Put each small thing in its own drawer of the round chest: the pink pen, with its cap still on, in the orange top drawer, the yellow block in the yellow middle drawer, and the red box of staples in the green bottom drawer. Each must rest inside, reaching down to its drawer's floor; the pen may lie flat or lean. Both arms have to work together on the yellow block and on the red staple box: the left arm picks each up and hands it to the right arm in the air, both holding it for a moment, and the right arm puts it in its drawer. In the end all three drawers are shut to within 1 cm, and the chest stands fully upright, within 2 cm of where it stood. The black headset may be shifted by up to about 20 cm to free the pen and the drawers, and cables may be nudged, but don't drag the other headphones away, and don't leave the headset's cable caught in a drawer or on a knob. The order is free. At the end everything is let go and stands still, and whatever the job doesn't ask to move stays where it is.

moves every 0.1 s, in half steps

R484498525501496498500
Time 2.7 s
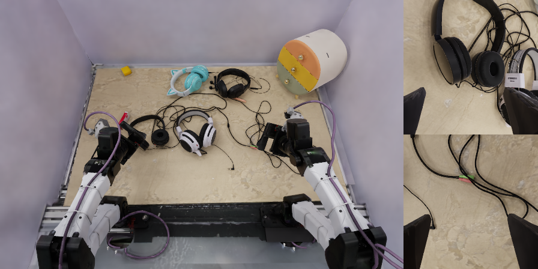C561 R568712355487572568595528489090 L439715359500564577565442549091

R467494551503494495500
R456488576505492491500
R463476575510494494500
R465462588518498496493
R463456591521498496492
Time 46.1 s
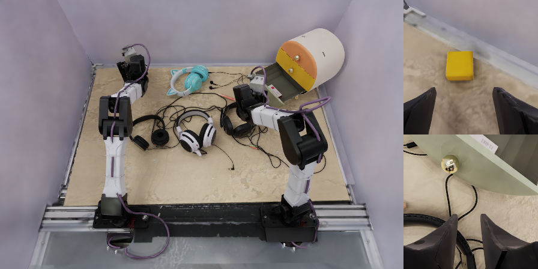C561 R571723410557543570582468452027 L416728464449531580585502553066

R553498525524544495500
R562492532519538495500
R577490538513530493500
R590490548511526492500
R594490550508520493500
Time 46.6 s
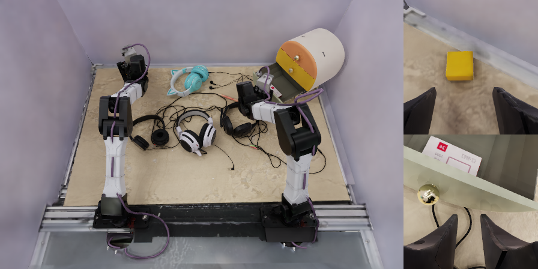C561 R581726415569538562572473437027 L416728464449531580585502553066

R589488554507516492500
R584486554507514492500
R584488558504512493500
R584490558503510495500
R584492558503508495500
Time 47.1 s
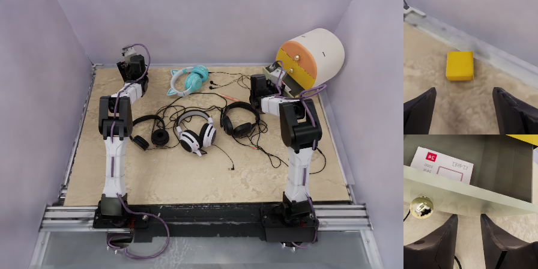C561 R595726424575534557566474429027 L416728464449531580585502553066

R581494556502508497500
R579494555502506497500
R571494549500504496500
R564492542
R556490536
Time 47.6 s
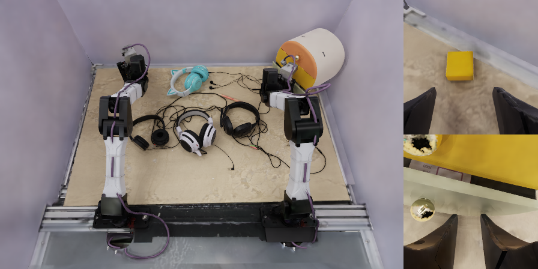C561 R608727432577533554563475426027 L416728464449531580585502553066

R551490535
R542488528
R531488522
R497480501
R469472485
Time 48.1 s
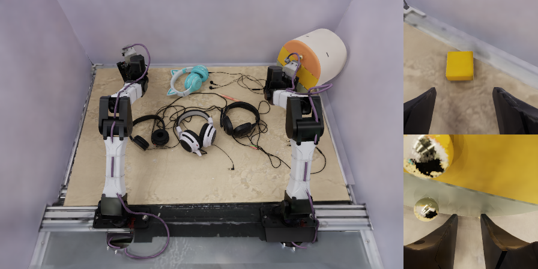C561 R611728435577533555563474427027 L416728464449531580585502553066

R466472483
R451448477
R443414475502506497500
R452370487504508497512
R460338503505510496512
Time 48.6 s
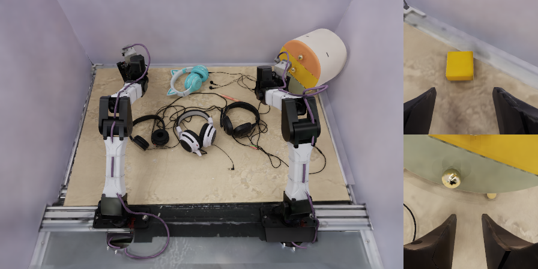C561 R600725432575535556566472430030 L416728464449531580585502553066

R489356517506510497512
R515396510503512495505
R529446498494510494500
R530468496491508495500
R530472500494508494500
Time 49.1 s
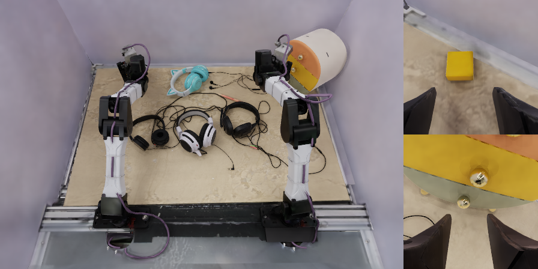C561 R596707438575532557565476428042 L416728464449531580585502553066

R532478504496508495500
R531484506494508494500
R530490508492506493500
R527496501491506495500
R524498497491506495500
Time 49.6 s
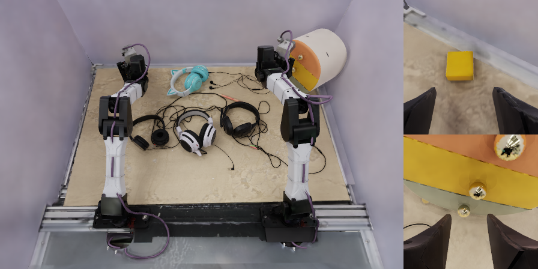C561 R598705440576532557564477427042 L416728464449531580585502553066

R524496495491506495500
R521494496494504494500
R521496496494504494500
R521496496494504494500
R519496495496504495500
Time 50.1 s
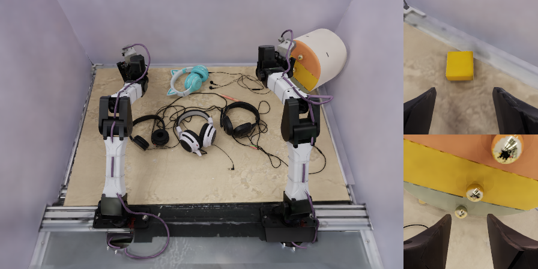C561 R599704440576532556564476427042 L416728464449531580585502553066

R514496496496504495500
R506496497
hold
hold
hold
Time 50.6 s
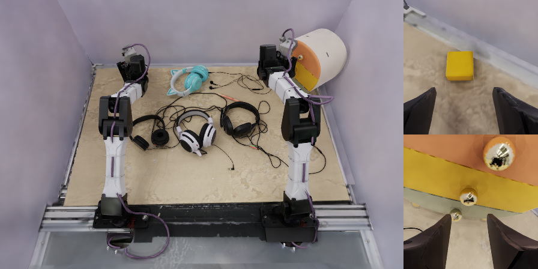C561 R601704439578532554562473426042 L416728464449531580585502553066

hold
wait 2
R505502507 L483508509500504500500
R512502511 L469516519500508500500
R512502511 L472518521501510498500
R517502511 L468526525500508500500
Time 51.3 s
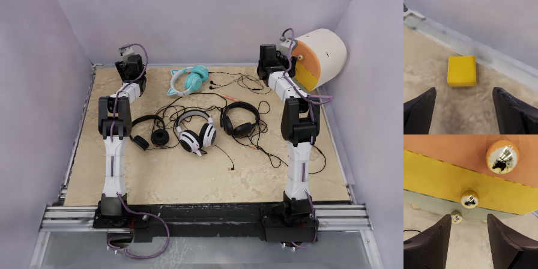C561 R602704440578531554562472426042 L413729465450531581585502552066

R520502513 L476526526500508500500
R518500517 L488520530500508500500
R513500514 L497516521500508500500
R508500514503496504495 L496516516497508501500
R505500512503496504495 L493518512497506501500
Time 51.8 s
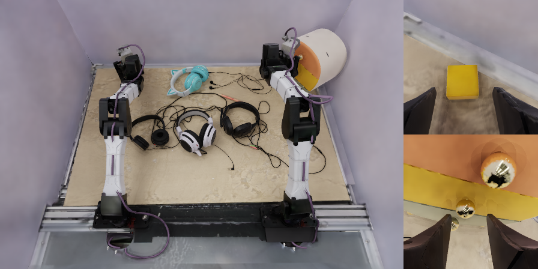C561 R605704441579531552560472425040 L410732470451530582586501551066

R506500515503496504500 L490518515497506501500
R506502515503496504500 L488522514496504500500
R507504516501494503500 L489524512496504500500
R508504514500494504500 L490524510496504500500
R504502514502494505500 L494520506496504500500
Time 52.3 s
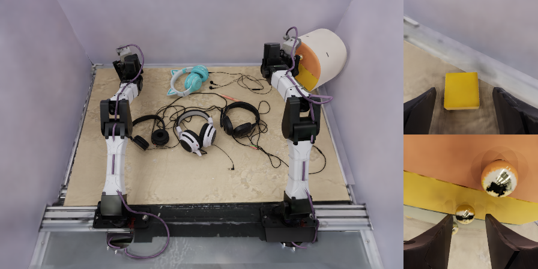C561 R606705442580531552560471425038 L409734472451529582586500551066

R502500513503494504500 L496516503496504500500
R500502509503494504500 L497512501496504500500
R498504508503494504500 L497508501496504500500
R497504510503494504500 L499506502
R498502508 L499508502
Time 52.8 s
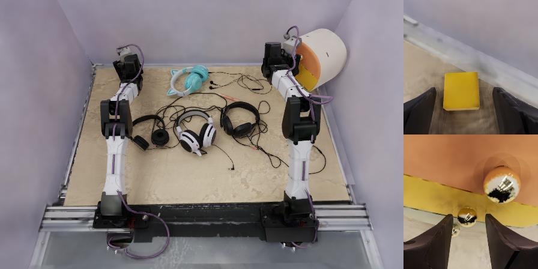C561 R606704443578532553561472426038 L409734473452530582586500550066

R500502504 L497510501
L497510498
L498506499
hold
hold
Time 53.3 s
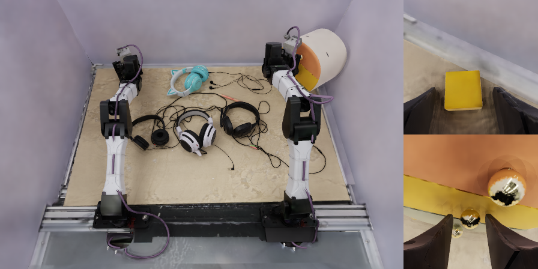C561 R606705444577532555563474427038 L408736472453532582587501549066

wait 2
R501496498
R501496498
R501496498
R500496500
R500494500
R500494500
R500494500
R500494500
R500494500
R500494500
R500494500
R500494500
R500494500
R500494500
R500496500
R500496500
R500496500
R500496500
R500496500500502500463 L499498502502500501460
R500496500500502500463 L499498502502500501460
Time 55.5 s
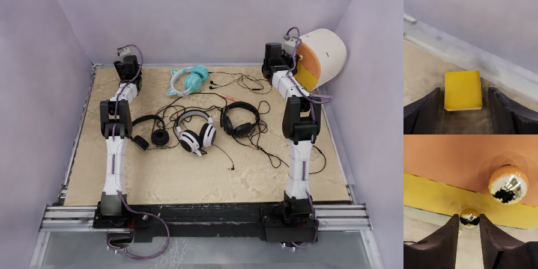C561 R606706444577532554563473427022 L408736473453532582587501549047

R500496500500502500477 L500498500502500501460
R500496500500500500481 L500498500502500501462
R500496500500500500480 L500498500502500501462
R500496500500500500480 L498500499500500500462
R490496494 L502480492
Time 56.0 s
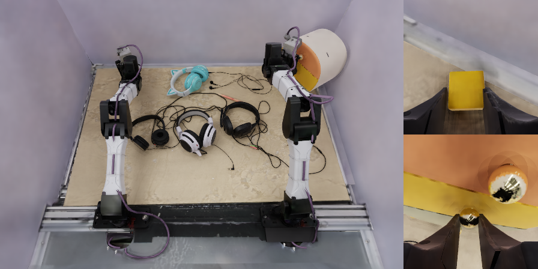C561 R606705443577533554563473427021 L408735473453531583587501549039

R479498488 L506458485
R458498477 L512436479
R443498463 L512412475
R422500450 L517392477503500499490
R412500444 L525382480505502498490
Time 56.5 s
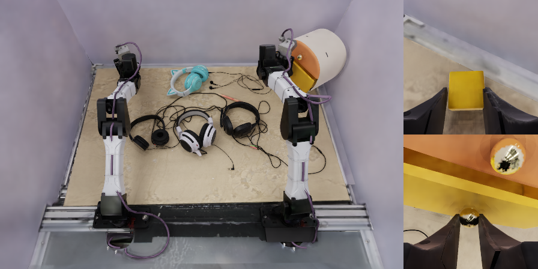C561 R600705440578532554562472426021 L408729470453532582587502549039

R410500443 L540390481505508498490
R412500444 L552404481505512496490
R412502444 L567420482505518496490
R413502442 L578428486506522494490
R420502446 L592432491507528492490
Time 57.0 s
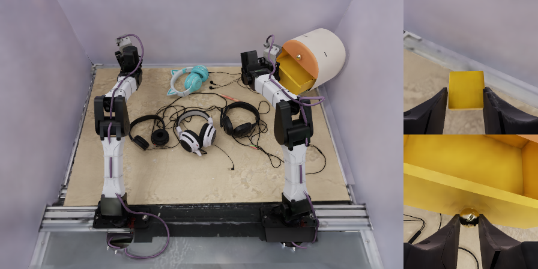C561 R585705432579531553561471426021 L416716468458529586590500544039

R425502449 L601428499512532491490
R446502461 L582434500512528491490
R465500472 L584430501515528490490
R480500482 L586428502516530488490
R489500487 L573432500515526490490
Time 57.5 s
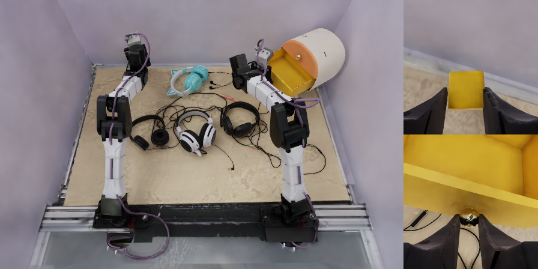C561 R577705427579531553561471426021 L430711469472527592595495530039

R491500488 L586426497516528488490
R491500488 L594422495517532489490
R491500488 L581426495516528488490
R491502491 L587424491517530489490
R495504493 L594422488518532487490
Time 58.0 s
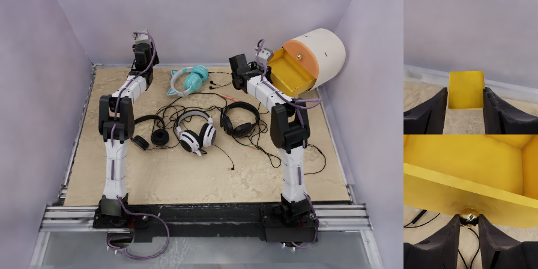C561 R577704426578532554562472426021 L443706469487523596598491516039

R497504496 L578430486516528488490
R498506499502500501522 L589426483517530486490
R499506502502502501523 L593422481518532487490
R499506502500502500521 L580428480516528488490
R483498490498498499500 L586424477517530486490
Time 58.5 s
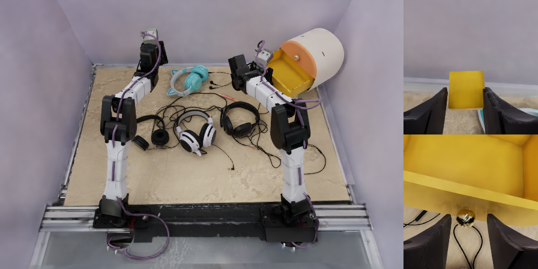C561 R576705426578532554562475426042 L456701467502518598599487500039

R467492477497498501500 L592422474517532486490
R465492476 L579428473516528488490
R464484471497492505500 L586426468516532488490
R471474470499490511500 L593424465517534486490
R484472475498490512500 L578430468516530488490
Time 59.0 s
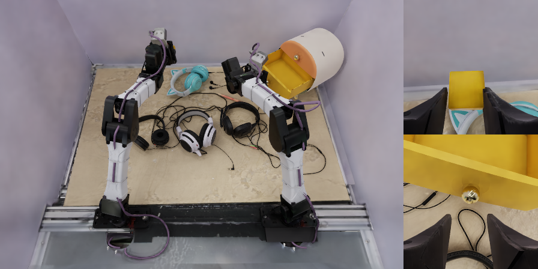C561 R569703422574534557566478428042 L469696465517512598598484485039

R485476473496484520500 L585428463516532488490
R483490472493476526500 L591428456516534488490
R486506476488478521500 L576432458515530490490
R482500483492474527500 L584430453516534488490
R479494488494470531500 L586428447516536488490
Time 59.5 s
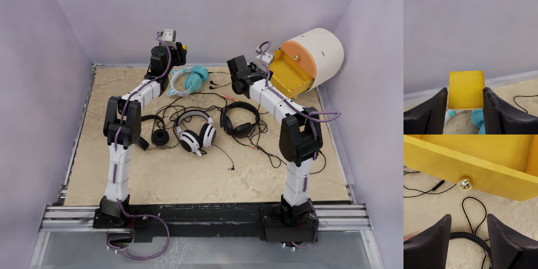C561 R566698416562545564575489435042 L482692460532506594593482469039

R483504489491472525500 L572434453516530488490
R483496489493470526500 L578434447516532488490
R482492492495468529500 L583432441516536488490
R486504492492472523500 L569436447515532490490
R485498490493470526500 L575434439515534490490
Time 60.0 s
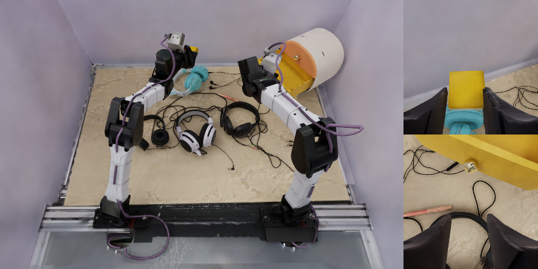C561 R564695411545554570584501445042 L493689454546500589587482455039

R480494491495466529500 L579434432515536490490
R483502490494470524500 L566440438514530492490
R481496489494468527500 L570440431515534490490
R475490491497464530500 L573440426515536490490
R478500490495468525500 L559446435512530491490
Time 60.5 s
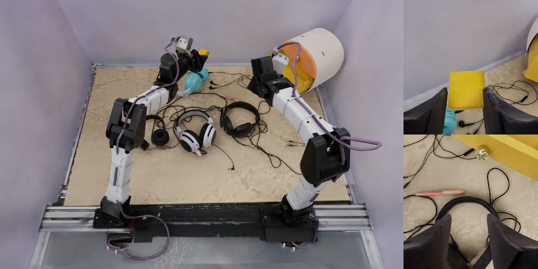C561 R562692407523562575589518458042 L505685446560493579578483439039

R477496487496466528505 L564446426514534492490
R473490487497464530505 L568444419517536491490
R475496491498466524500 L556448428514532492490
R476492489499464527500 L560450421514534492490
R472490484500462530500 L561450415514536492490
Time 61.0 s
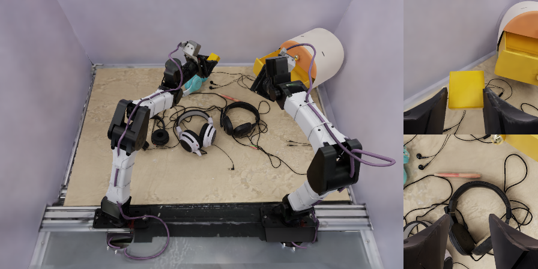C561 R560689403502565576589533469046 L515683436572487568567486427039

R475494491500466525500 L549454424511530492490
R475488488501464528500 L553454417513534493490
R469484485501462530500 L554456411516536493490
R475490488502466526500 L544460421513530493490
R474486485502464529500 L547464412513532493490
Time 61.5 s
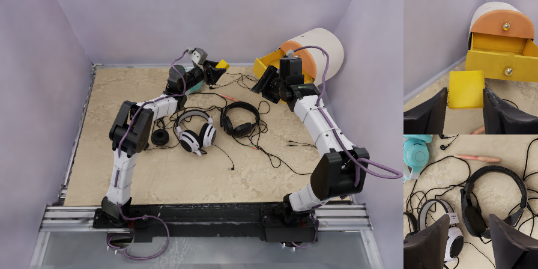C561 R558687399482565574585548479046 L524682427581482556555490417039

R470482483503460531500 L548464405513534493490
R475486488504464525500 L537464417512530495490
R474482485505462528500 L539466409512534495490
R470478481506460531500 L539468405514536496490
R475482484506464526500 L531470415512530495490
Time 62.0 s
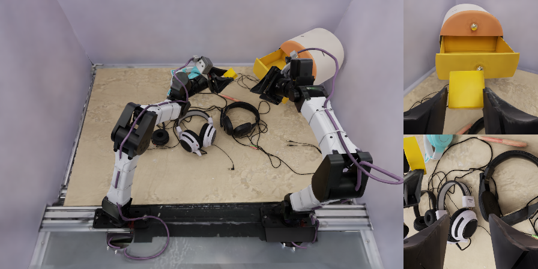C561 R555684395459560568577563490046 L532682414589477540540495408039

R476480482507464529500 L533474411512532495490
R473478483507464529500 L532474413511530497490
R476478482507464529500 L529476415509530496490
R481482489509472521500 L522476432506524497490
R483486490508474518500 L518476439505520498490
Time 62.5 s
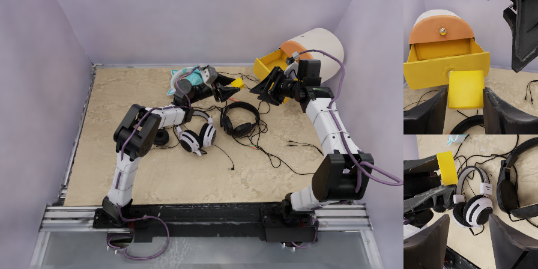C561 R553681392443553563568574498046 L537682403593474526527501404039

R484490491509476517500 L514478446504518497490
R488488493507478516500 L513482448503518499490
R491490495507480516500 L512482449503518499490
R491488495508480514500 L512484454500516500490
R491490495507482513500 L511488456500514500490
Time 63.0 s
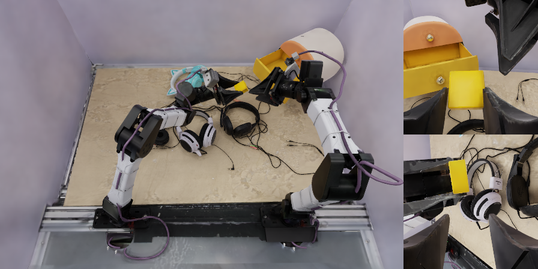C561 R551679390435548559561579503046 L540680398594472518520505402039

R493492496507482513500 L510490457497514501490
R493494496507482513500 L510490457497514501490
R494496499505484512500 L508490461497512501490
R496500500504486509500 L504490468497510501490
R496502503505488507500 L504490472497508501490
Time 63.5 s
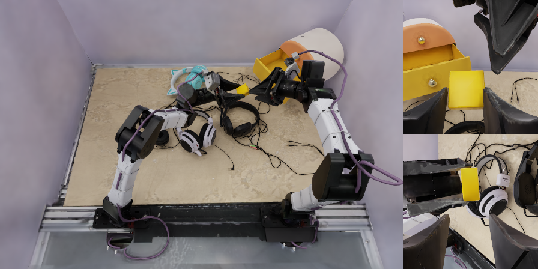C561 R550677389430545556558582506046 L541680395595471514517507402039

R498504503506490506500 L502490476495508502490
R500504504504490505500 L501490478495508502490
R500504504504492505500 L501492478495508502490
R500502504504492505500 L500490479495506502490
R499506506503494502500 L501490482495506502490
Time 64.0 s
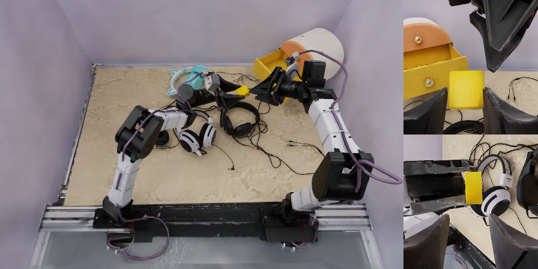C561 R550677389428542555555583509046 L541680393595472513515506401039

R500508504 L501488487
R501508503 L501494494
L501506498
L501514503
L503514504
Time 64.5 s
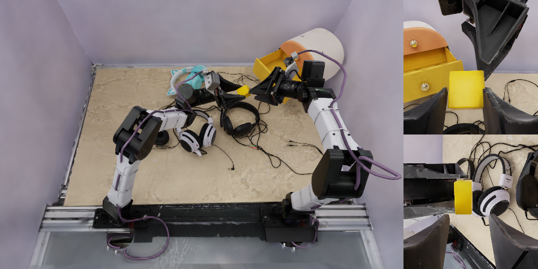C561 R550678389427541554555583511046 L541678392595471511513505401039

L501510503
L501506503
L501506503
L501504503
L501504503
L501504503
L501504503
L501504503
L501504503
L501504503
L501504503
L501504503
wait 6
R483506509
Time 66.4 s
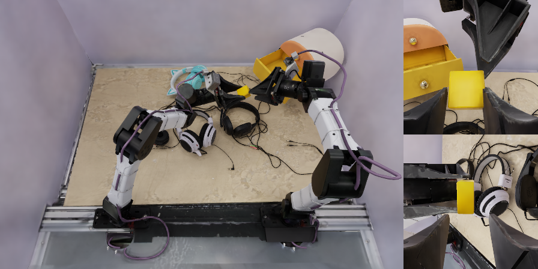C561 R550678390427542554555583511046 L541679392595472511513504401039

R469512519
R454518529
R446522536497502501500
R460514530 L500496500
R477504524 L500496500
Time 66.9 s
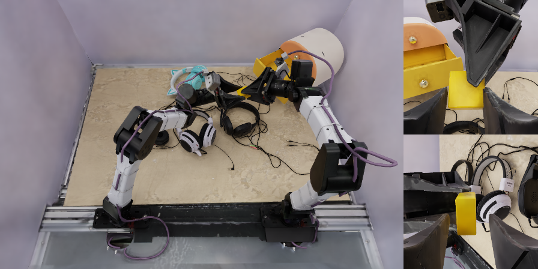C561 R544682393428544553556582508046 L541679392595472511513504401039

R490492517 L500496500
R492490514505502503500 L500496500
R491490511505500503460 L500496500
R491492509505498503460 L500496500
R492494507503498502467 L500496500
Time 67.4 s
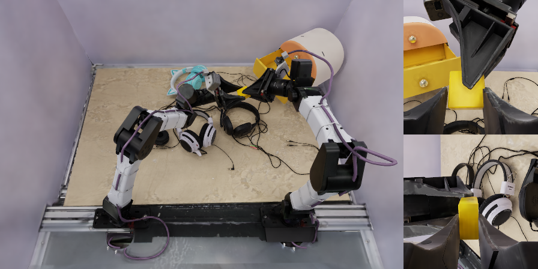C561 R544681394428543555556583508019 L541680392596473512513504401039

R493496505503500499482 L500494500
R494496506502500501482 L500494500
R495496504502500501482 L500494500
R495496504 L501494498
R496496503 L502494497
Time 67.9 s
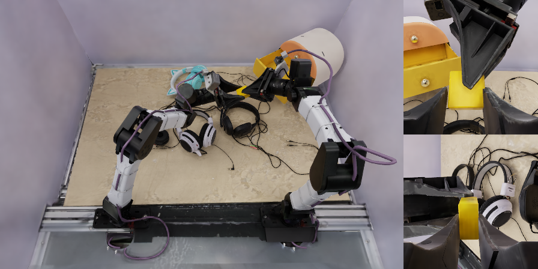C561 R543681395428543555556583509019 L541680392595473512514504401039

R497496501 L502494497
L503494495
L503494495503500499514
L502494497
L503496495
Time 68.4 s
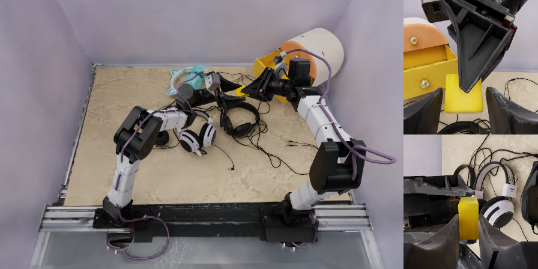C561 R542681395428542555555583508019 L541679392595472512513504401051

R503498499 L500498500500500500490
R509498500 L495500504500500500489
R509498500 L495500502502500501491
R509500500 L497502498
R506500501 L497502496
R504500500 L497502496
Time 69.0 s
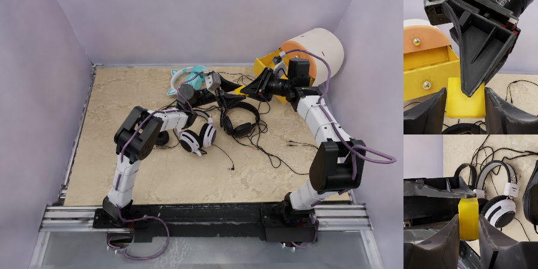C561 R541681394427542554554584508019 L542679392595471514516504401041

R504500500 L482504495501504503523
R504500500 L469506494499504502523
R529500509507496488490 L441510490498498503517
R551500515511492476490 L415512492494490506500
R551502515509490475490 L421498495493488505500
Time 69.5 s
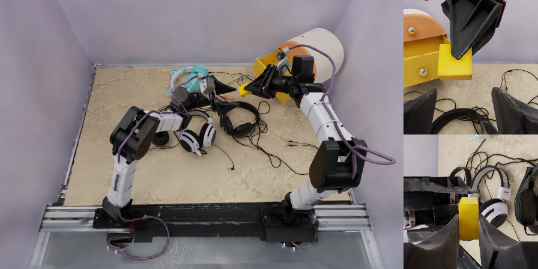C561 R546679398430543557559579513019 L534683390596476512513504401063

R561514513508488470490 L422478491492482510500
R565528506504484463490 L426476489489476517500
R552530501501486469490 L440492492486478517500
R561530502502484467490 L434500500483470523500
R564530499504482463490 L426518509478464527500
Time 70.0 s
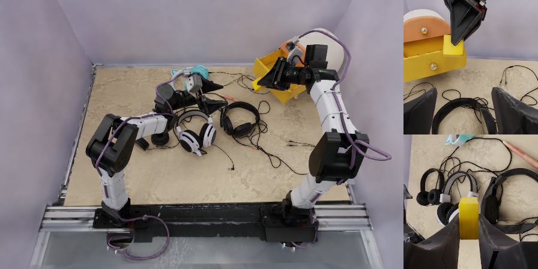C561 R559678403436551557573565524019 L523675386596482519521504402063

R551524499503484470490 L437542511474466527500
R563526503502486467490 L428536510475464529500
R565528502502484464490 L424536508473462533500
R552524501500486470490 L432546508472466530500
R562526504502486467490 L425542504474464531500
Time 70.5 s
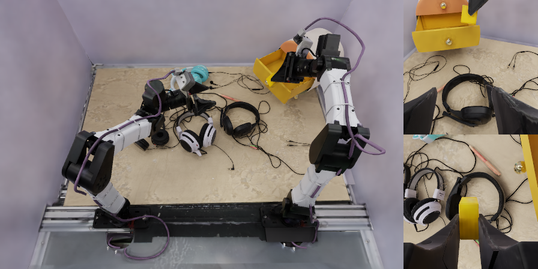C561 R571678407443558558582547533019 L513673385594495534534500406063

R565528502503484465490 L419546501472462535500
R552520501502486471490 L430556502472466530500
R562522504504486468490 L420552499473464533500
R566524505503484465490 L415552496472464535500
R553520504502486471490 L426554498472468530500
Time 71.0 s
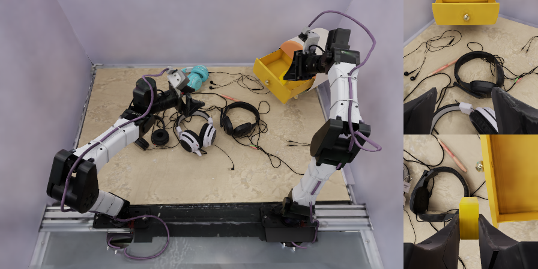C561 R585679411454565560588524542019 L500674383586514550550498414063

R557526513504486468490 L416542495473466533500
R558534519503484465490 L410532493473464536500
R555542537505482462490 L401524493474460538500
R549548548507484463490 L399516492477460537500
R534550537503488470490 L414520491480466532500
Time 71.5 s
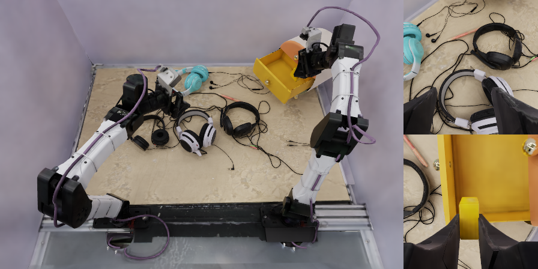C561 R595682418463570561587503549019 L488675382573532560564498423063

R520546534502490476490 L439528494482476524500
R509532537506490481490 L460532498486484517500
R504524539507492483490 L472526501490488513500
R498522536505492487490 L479516504495490509500
R492520530503494490490 L483510506498492508500
